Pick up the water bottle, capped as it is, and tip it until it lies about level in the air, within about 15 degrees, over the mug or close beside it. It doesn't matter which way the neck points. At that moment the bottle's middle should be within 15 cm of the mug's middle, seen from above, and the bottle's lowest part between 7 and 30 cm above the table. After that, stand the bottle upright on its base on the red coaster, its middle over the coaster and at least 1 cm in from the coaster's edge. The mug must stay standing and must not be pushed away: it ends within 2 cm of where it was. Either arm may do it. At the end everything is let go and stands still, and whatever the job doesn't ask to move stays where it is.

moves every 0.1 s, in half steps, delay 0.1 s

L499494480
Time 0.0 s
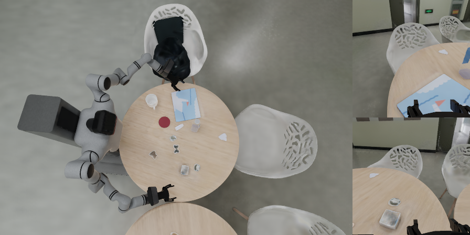C573 R497843229580557517521499402066e388806246 L509843414573559466456502410066e410796406

L496488458
L493486438498500498500
L491486433
L491490439
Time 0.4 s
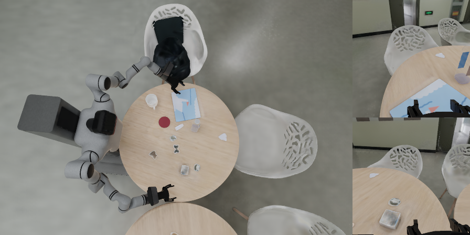C573 R497843229580557517521499402066e388806246 L509840406574558466457502410066e407800401

L494488440
L493486436
L494484430498500498500
L494494456e478506487
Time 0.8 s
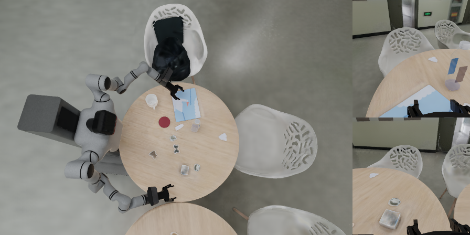C573 R497843229580557517521499402066e388806246 L508836392574558466457502410066e404803394

L496494456e477504493
L497484452
L499480434500498498500
L498492458
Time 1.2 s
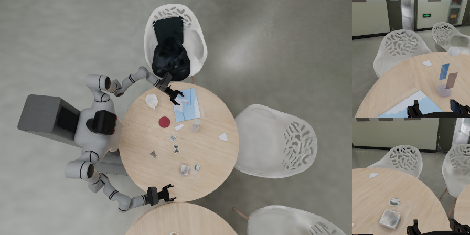C573 R497843229580557517521499402066e388806246 L508833381575557466457501410066e401805390

L498492458e482500504
L501486445e480500505
L501484445
L504488453500498498500
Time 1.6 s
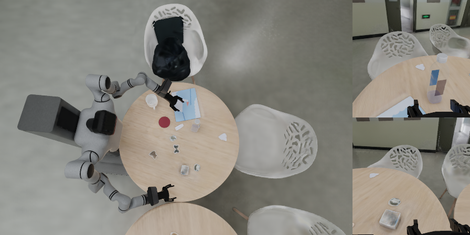C573 R497843229580557517521499402066e388806246 L508830370575557465458501409066e399806387

L505488451e495502493
L504488459e495498509
L507492477502498498500
L508496483
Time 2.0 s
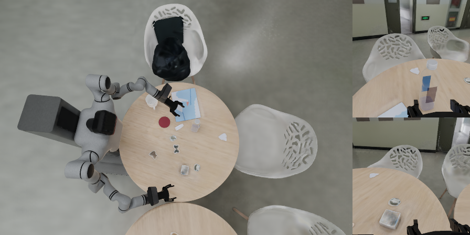C573 R497843229580557517521499402066e388806246 L509828361575556465458500409066e399806385

L507494477e498496516
L505494481e498494529
L504498497
L506500499500498498500
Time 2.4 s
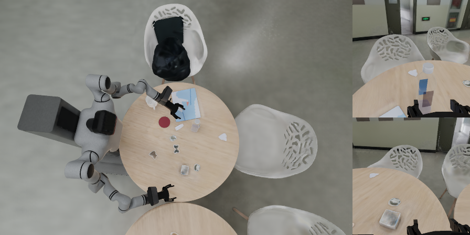C573 R497843229580557517521499402066e388806246 L510827356576556465458500409066e399806387

L507498493e500494526
L509500489e505490534
L510502499
L508500499
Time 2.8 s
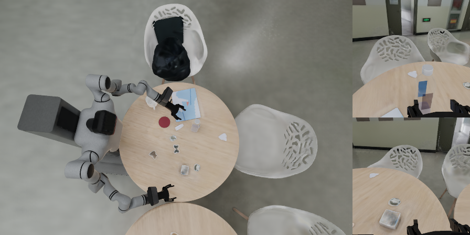C573 R497843229580557517521499402066e388806246 L511827354576555466459499409066e400805391

L504498497e502494518
Le499494518
L501500504
hold
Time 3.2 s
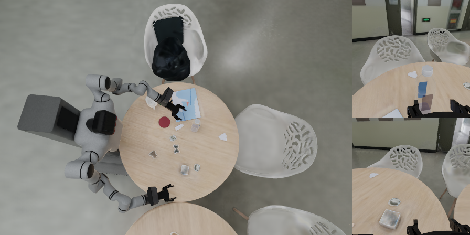C573 R497843229580557517521499402066e388806246 L512827354576555466459500409066e401804392

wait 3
L524506485500496498500
L550510469500490498500
L543504462498492498500
L547500461500492498500e542498486
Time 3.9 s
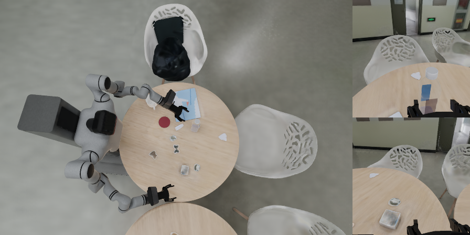C573 R497843229580557517521499402066e388806246 L518829351578555470464500407066e405805388

L558504464500490498500e553494489
L552498471503494495500
L549512475500492498500
L553526476500490498500e537494477
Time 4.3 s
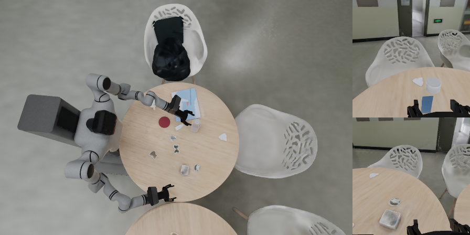C573 R497843229580557517521499402066e388806246 L528830346581554475471500404066e413805383

L541540478500492498500e527494490
L528544486
L516548496
L507542495
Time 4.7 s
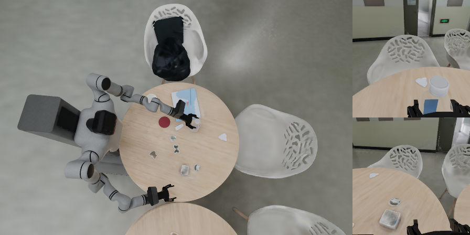C573 R497843229580557517521499402066e388806246 L535840343582553479475500403066e417804380

L503530495
L499520496
L499508496500500498460
L500502498500500500460
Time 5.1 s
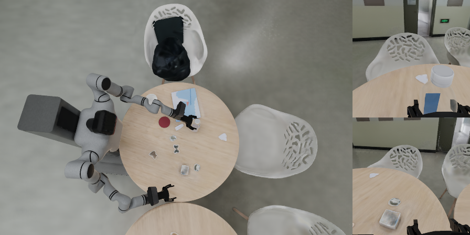C573 R497843229580557517521499402066e388806246 L536845343582553479475500403063e417804379

L500502498500500500460
L500502498500500500460
L500502498500500500460
L494486503500504502490
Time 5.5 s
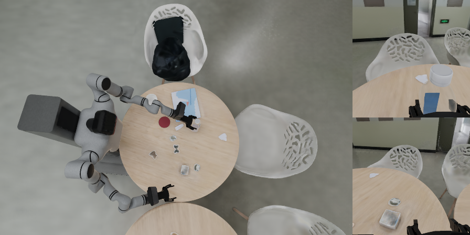C573 R497843229580557517521499402066e388806246 L536845343583553479475501403060e417804380

L491470505500506502490
L486448516500518498490
L477440521500532498490e520452632
L475438540502530500490e519438639
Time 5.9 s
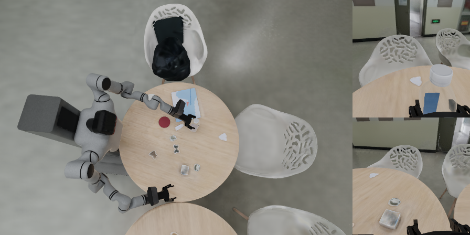C573 R497843229580557517521499402066e388806246 L533838342579553469464499407060e418801389

L474436548504526499490
L486462528502514500490
L498488516
L500500500
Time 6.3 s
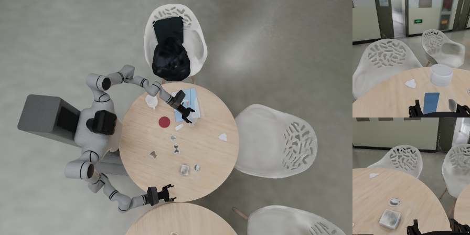C573 R497843229580557517521499402066e388806246 L529829348574553459451500413060e420791409

hold
hold
L484498512505506495490
L467498527513512490490
L454502545519514489490
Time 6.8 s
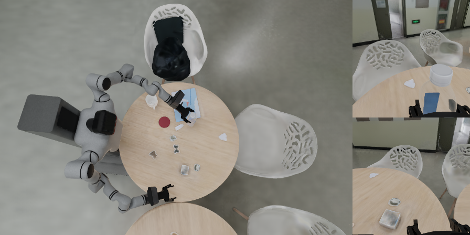C573 R497843229580557517521499402066e388806246 L526828349574553458448504415060e418790411

L446502550522518487490
L467502537515512492490
L469500539515512492490
L455496539522520485490
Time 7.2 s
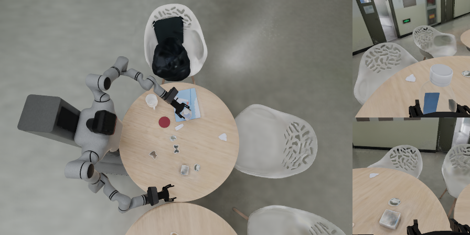C573 R497843229580557517521499402066e388806246 L517829357573553456439520423060e410784421

L467502537515510492490e468468531
L467500537515510492490
L453498539520520487490
L467502537515512492490
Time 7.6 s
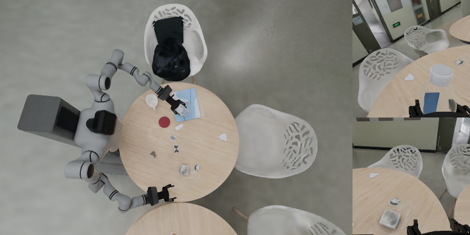C573 R497843229580557517521499402066e388806246 L509829363572552454433535435060e404774428

L472496542515510490490e494426529
L455496539520518485490
L470500543511506494490
L470496534513512490490e556386510
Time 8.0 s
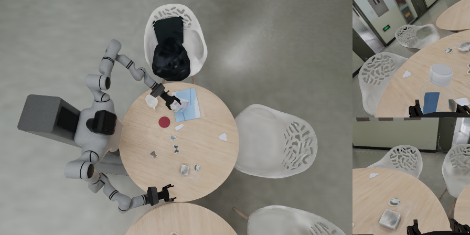C573 R497843229580557517521499402066e388806246 L501829370571553454430549448060e401760434

L455500539516520488490e564370509
L439504541516522488490e581344513
L440496551524526481490e589332514
L446492560529526476490e590336512
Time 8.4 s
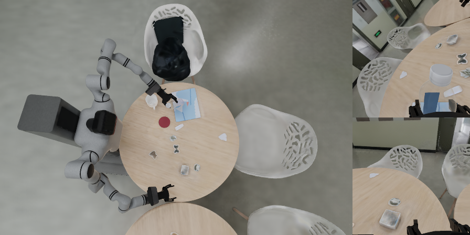C573 R497843229580557517521499402066e388806246 L494830374569554451428559463060e395758435

L448490560531528474490e592346509
L456488561532528471490e594358505
L464484563534526469490e587378502
L479480566535526465490e574402498
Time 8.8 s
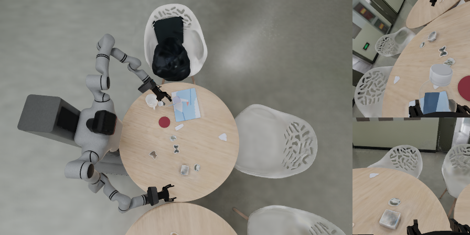C573 R497843229580557517521499402066e388806246 L483832378564554446429569486060e395748436

L494476575537522463490e548430495
L501480566536520467490e518460496
L492488529525522476490
L483494510521524479490
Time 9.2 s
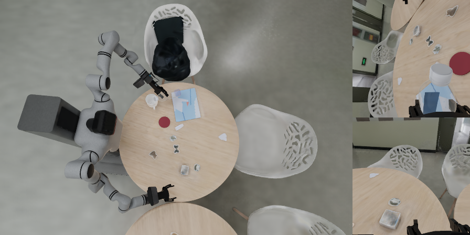C573 R497843229580557517521499402066e388806246 L479829388566553447446583515060e402737436

L482500515522522481490
L485498510522522481490
L487498510520522483490
L493498505511514490490
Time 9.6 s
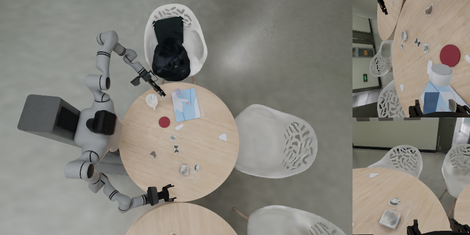C573 R497843229580557517521499402066e388806246 L476829391564553444463585537060e400736436

L493498507512514488490
L491498505520520481490
L489500508521522479490
L489500506519524479490
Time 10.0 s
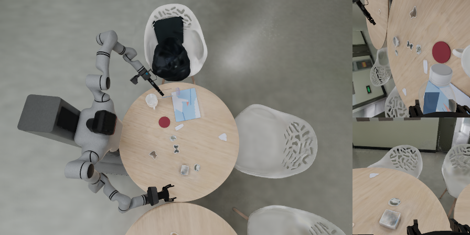C573 R497843229580557517521499402066e388806246 L474829392563553443478583552060e399736436

L494500503511514488490
hold
L502496498
hold
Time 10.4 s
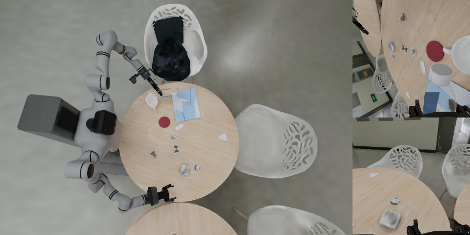C573 R497843229580557517521499402066e388806246 L473829393561552441488580559060e399737436

hold
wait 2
L500500500491492509490
L500500500484486516490
L500498500475478524490
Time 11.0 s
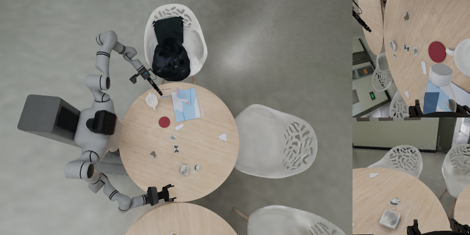C573 R497843229580557517521499402066e388806246 L473829393561552441482582555060e399737436

L502498500466470533490
L502498500464470533490
L502498500466472531490
L503500479472480528490
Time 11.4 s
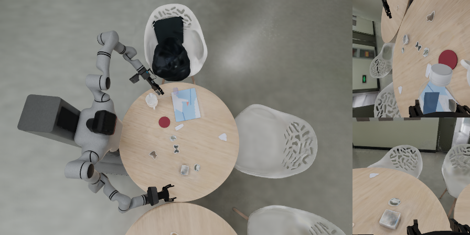C573 R497843229580557517521499402066e388806246 L472829393562552441453584526060e401736436

L508498456477488523490
L510498440477488523490e506504499
L508502438477488525490e504508501
L503506437477488525490
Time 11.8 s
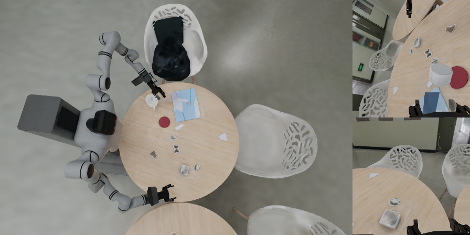C573 R497843229580557517521499402066e388806246 L474829384558552438435576503060e404736436

L506508439478488527490
L508506438478488527490
L510508442479490525490
L507510447478490527490
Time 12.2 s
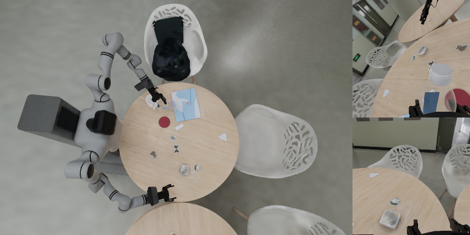C573 R497843229580557517521499402066e388806246 L475830371554553434422560485060e408739436

L505512451480488527490e516526498
L506514457480488527490e512528498
L501518462480488529490
L502520469482490529490
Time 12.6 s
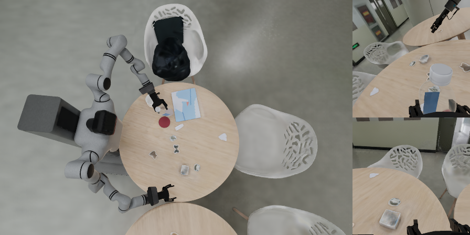C573 R497843229580557517521499402066e388806246 L476833362549553431413538468060e413743435

L504516469482490527490
L504516473482488529490e517522494
L503516475482488529490e513522494
L502520486487492522490
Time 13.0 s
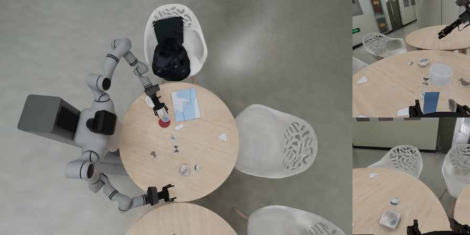C573 R497843229580557517521499402066e388806246 L477836356544553427411512456060e418747433

L500520486489494520490
L502516486495496511490
L501514490e490524501
L499508494e484522504
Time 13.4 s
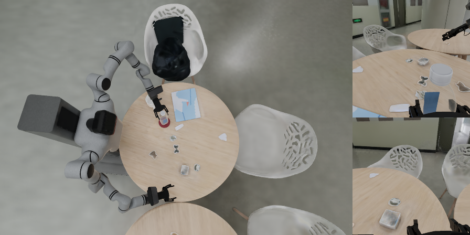C573 R497843229580557517521499402066e388806246 L477840354541553426413500451060e421750432

L496516501
L498518500
L500510498
L498508498
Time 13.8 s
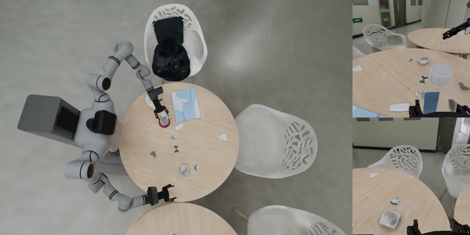C573 R497843229580557517521499402066e388806246 L477842353541554426413500451060e419754432

L498512500
L498510500e490516501
L498504500e490510501
L498504502
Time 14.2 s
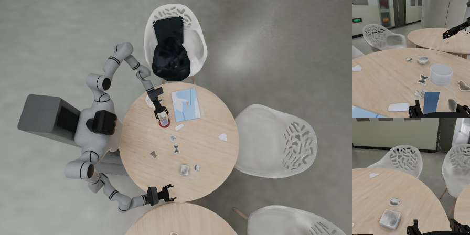C573 R497843229580557517521499402066e388806246 L477843353541553426413500451060e418755432

hold
hold
hold
L498502502500500500514
L500500500500500500507
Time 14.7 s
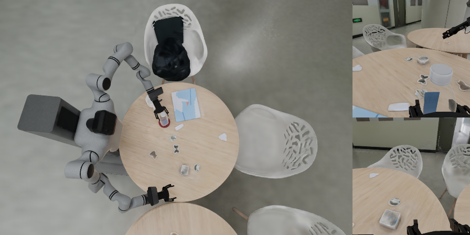C573 R497843229580557517521499402066e388806246 L477844353541554426413500451060e418756432

L500500500500500500505
hold
hold
hold
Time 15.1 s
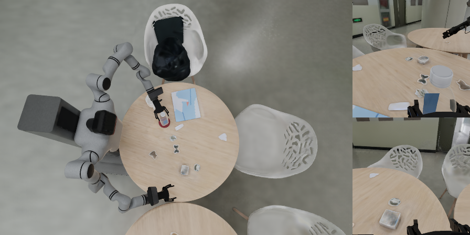C573 R497843229580557517521499402066e388806246 L477844353541554426413500451065e418755432

L500480500
L500460500
L498436514
L492422527
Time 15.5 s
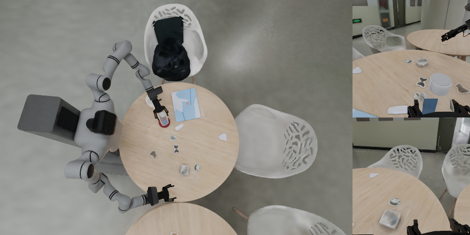C573 R497843229580557517521499402066e388806246 L476838353541553426412499452065e417750433

L482420547
L474426562e452418507
L474440558e456434502
L472454548
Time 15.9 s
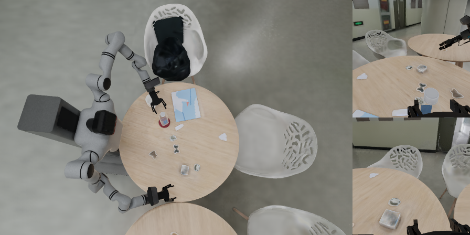C573 R497843229580557517521499402066e388806246 L473822361541553426413500451065e411735435

L486476528
L497492510
hold
hold
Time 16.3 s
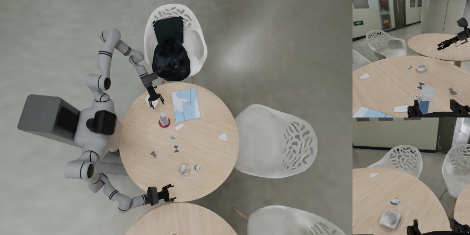C573 R497843229580557517521499402066e388806246 L470817366541554426412500452065e407729434

hold
hold
hold
hold
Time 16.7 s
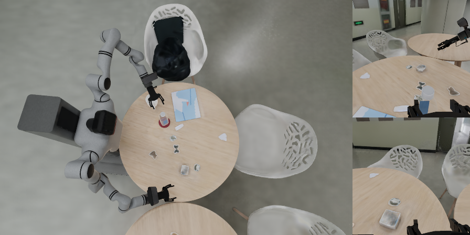C573 R497843229580557517521499402066e388806246 L470817366541554426413500451065e407729434

hold
hold
hold
hold
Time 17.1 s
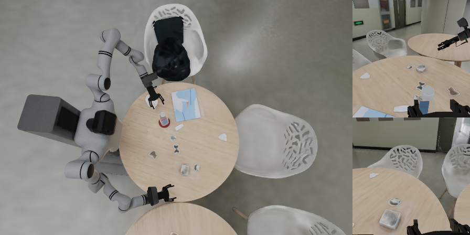C573 R497843229580557517521499402066e388806246 L470817366541554426413500451065e407729434

hold
hold
hold
hold
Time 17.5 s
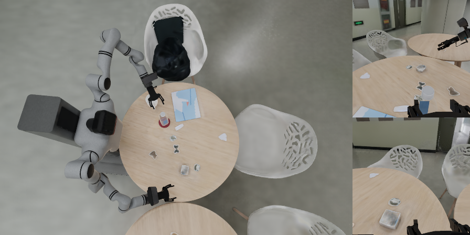C573 R497843229580557517521499402066e388806246 L470817366541554426413500451065e407729434

done
